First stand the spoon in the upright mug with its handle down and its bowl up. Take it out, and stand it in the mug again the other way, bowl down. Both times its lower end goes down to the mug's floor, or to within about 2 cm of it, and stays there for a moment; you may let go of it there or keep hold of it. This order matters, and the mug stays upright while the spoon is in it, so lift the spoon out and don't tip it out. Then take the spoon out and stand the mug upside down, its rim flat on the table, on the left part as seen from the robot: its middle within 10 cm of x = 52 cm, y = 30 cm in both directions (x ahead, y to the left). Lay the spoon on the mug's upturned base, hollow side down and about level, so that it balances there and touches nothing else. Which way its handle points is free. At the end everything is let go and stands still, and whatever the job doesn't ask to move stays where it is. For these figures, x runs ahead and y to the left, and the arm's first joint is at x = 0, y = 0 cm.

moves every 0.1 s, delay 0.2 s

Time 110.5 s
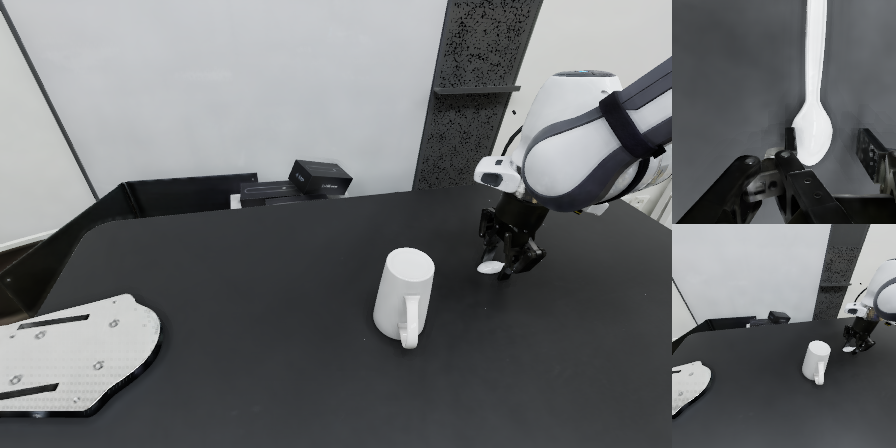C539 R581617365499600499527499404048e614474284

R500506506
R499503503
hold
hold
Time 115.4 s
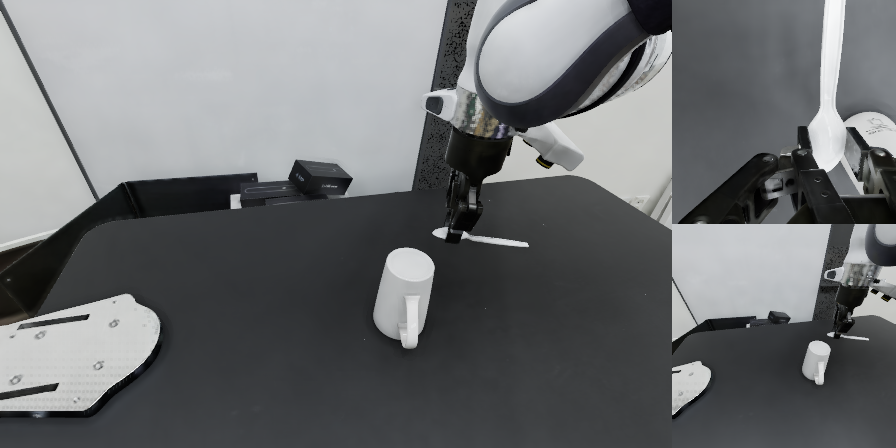C539 R547585351501600499480499402030e603458267

R465471482501513501490
R471473486501510501490
R471475487501509501490
R473477490501509501490
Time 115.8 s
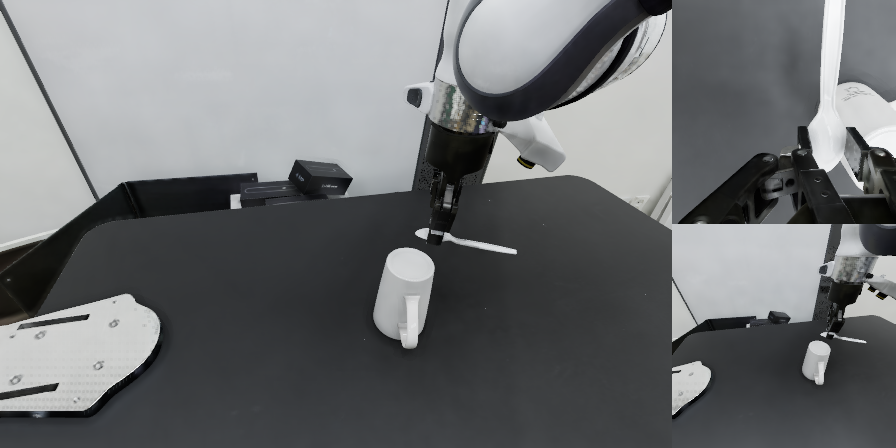C539 R539582346501600499470499404030e600457264

R474479491501509501490
R476480492501508501490
R479481494501507501490
R482482496500506501490
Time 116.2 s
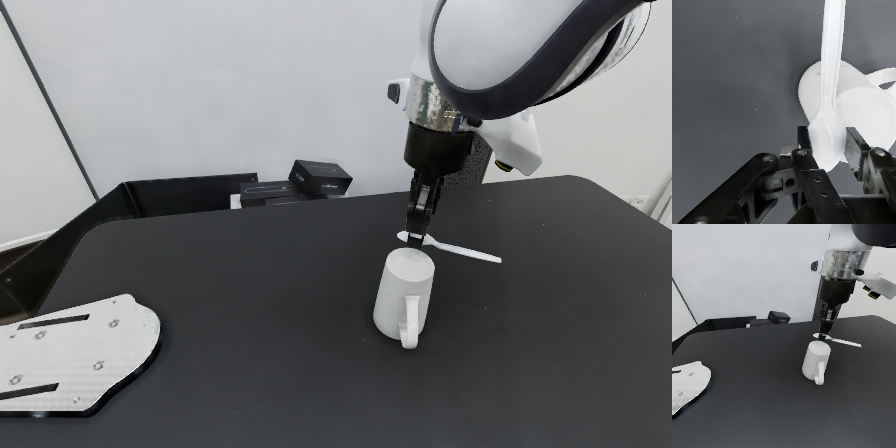C539 R531580342500600499462499407030e598456262

R487483499500504500490
R489484500501505501490
R489487501501507501490
R488489501501508501490
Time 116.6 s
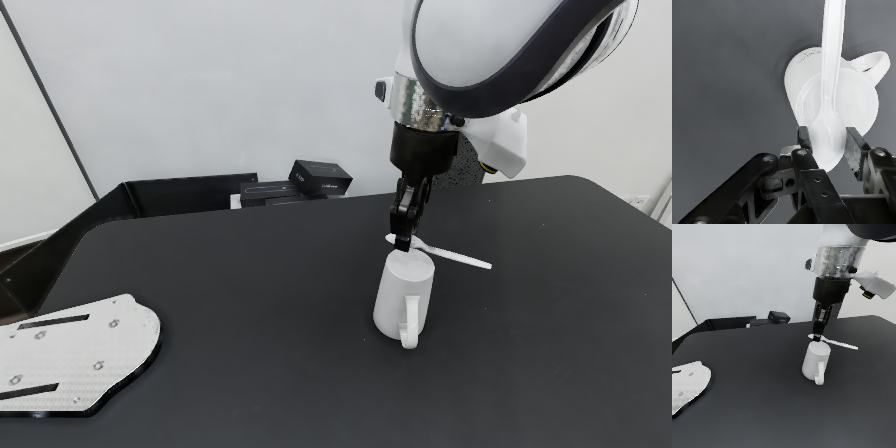C539 R528579340501600499459499409030e596456261

R487489500501508501490
R486490501501508501490
R488490502501506501490
R490490504501503501490
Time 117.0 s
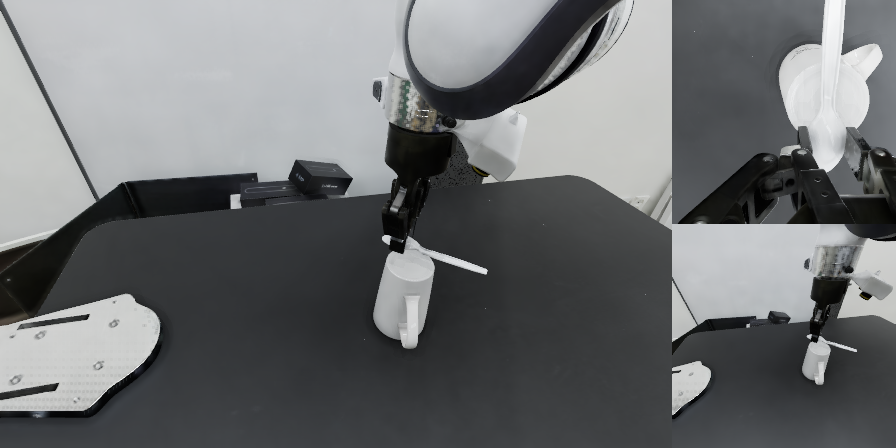C539 R526580339501600499453500412030e596456261

R492489505
R493489506
R493488506
R493488505
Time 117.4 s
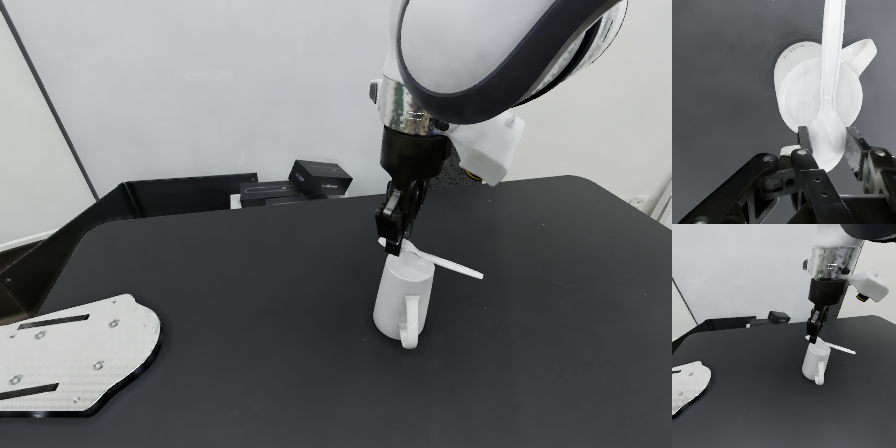C539 R526580338501600499451500413030e595457261

R494490504
R497493501
R499496500
R501498499
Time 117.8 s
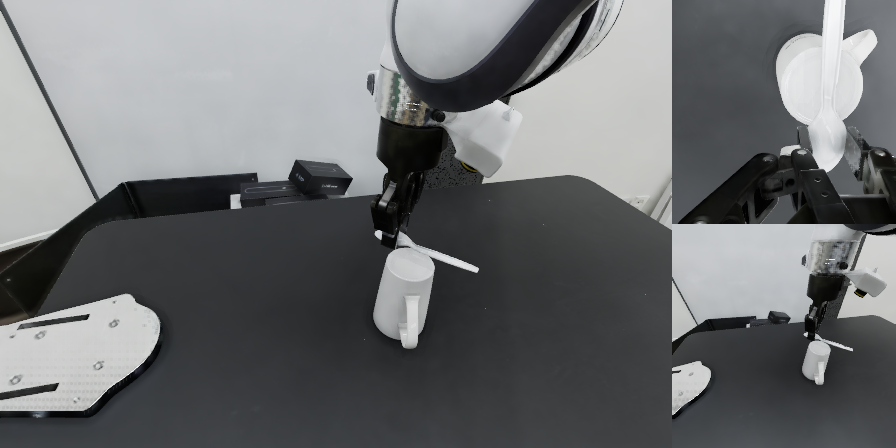C539 R524577340500600500450500413030e595457260

R502499499
R502499499
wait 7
R501505498
R502510497
R502514497
R501516498
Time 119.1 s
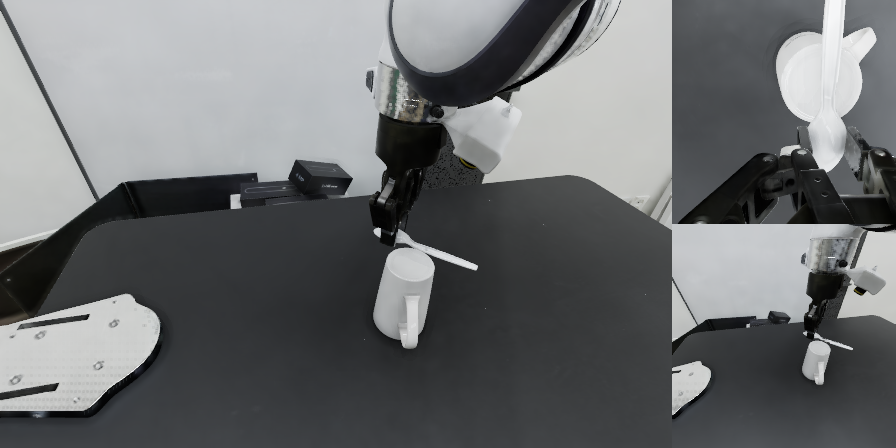C539 R524578339501600499450500413030e594457260

R499514500
R498514503
R496515504
R496517505
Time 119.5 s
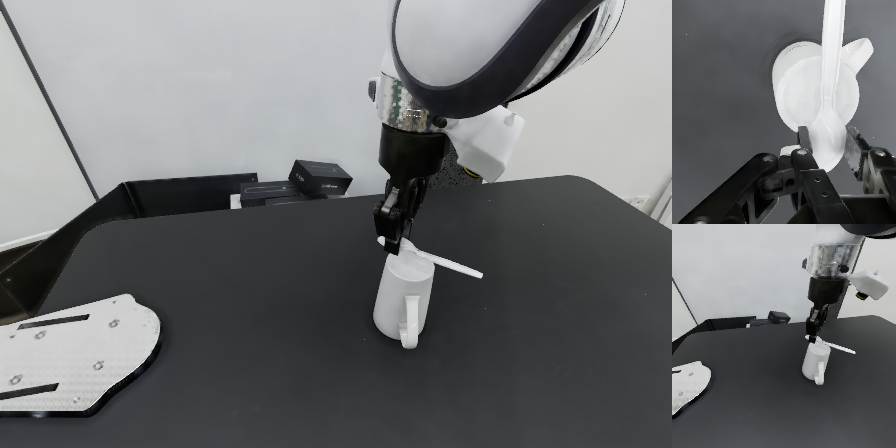C539 R525580338502600498450499413030e594457260

R495517506
R495516506
R495513506
R495511506
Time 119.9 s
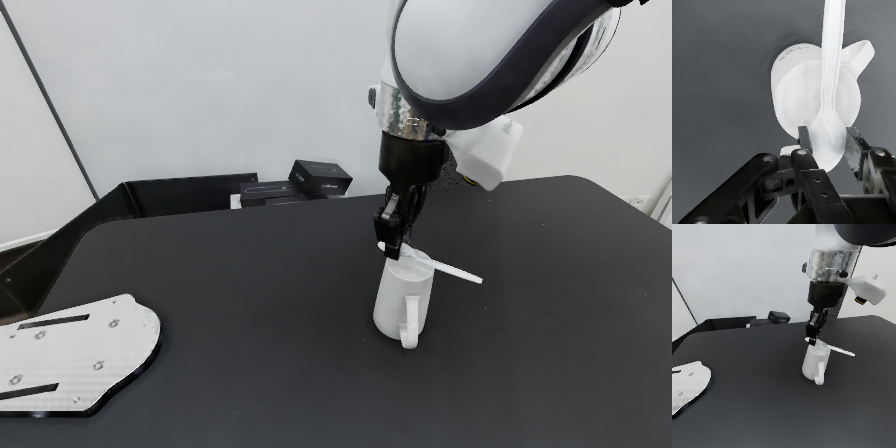C539 R525582337502600498450499413030e594457261

R495509507
R495508507
R497508505
R498506504
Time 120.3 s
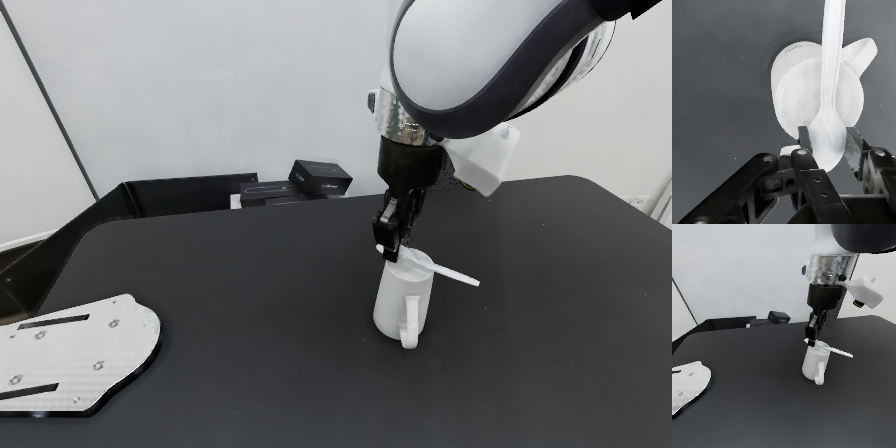C539 R525584338500600499450499413030e594458262

R499503503
hold
R500498502
R500498501
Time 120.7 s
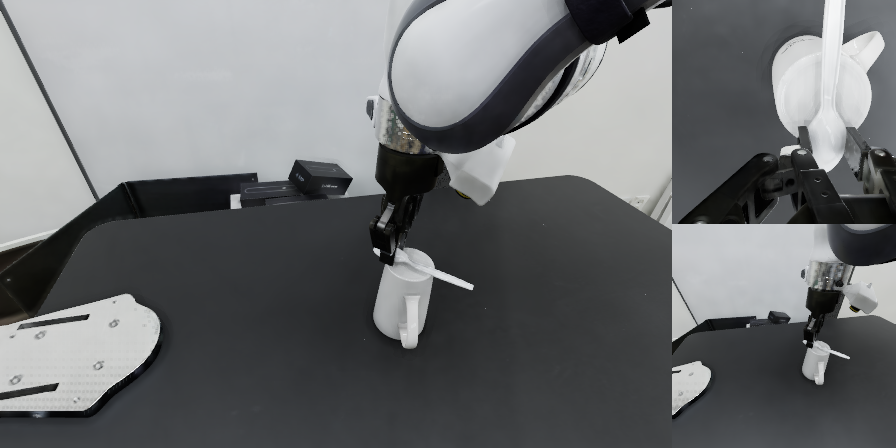C539 R524585339500600500450499413030e593459262

R500498501
R500498501
R501498501
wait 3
R501499499500500500515
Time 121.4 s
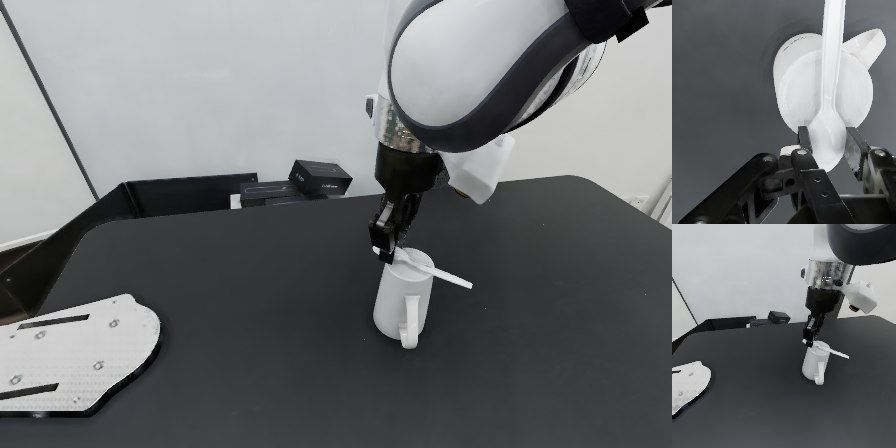C539 R524585339500600500450500413030e593459262

R501499499499500500515
R501499499499500500515
R501499499499500500508
hold
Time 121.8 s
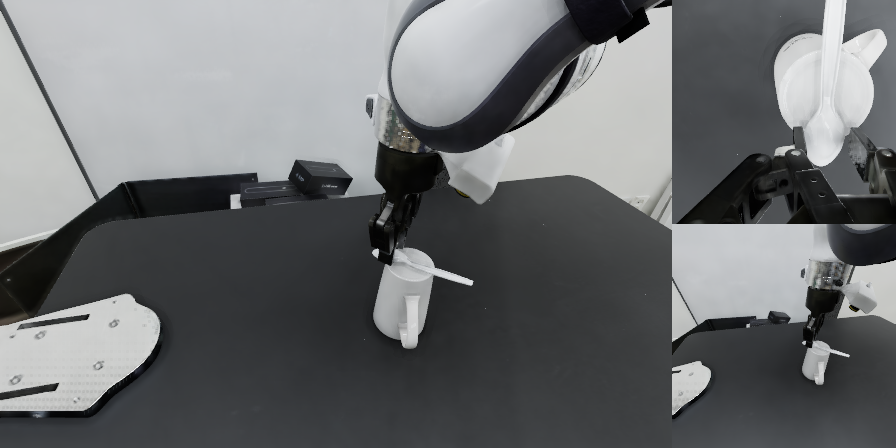C539 R524585339500600500450500413045e593459262

hold
hold
hold
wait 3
R499490499
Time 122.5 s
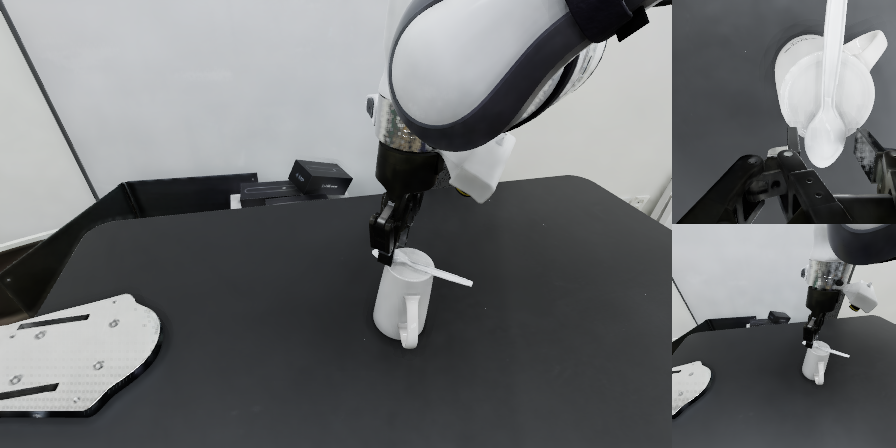C539 R525585339500600500450500413045e593459262

R499480499
R499461499500500500511
R499445498500500501511
R499435497500500501519
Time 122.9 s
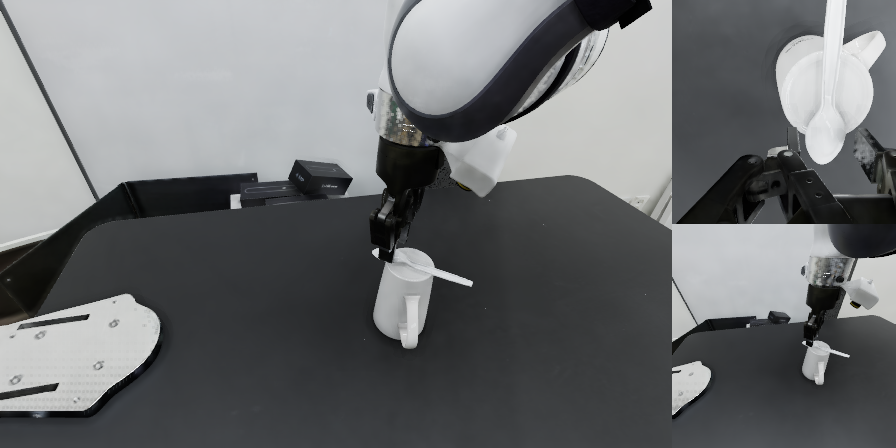C539 R525581340501600500450500413047e594457261

R499431496500500501511
R500452495499500501509
R499474495
R499494495
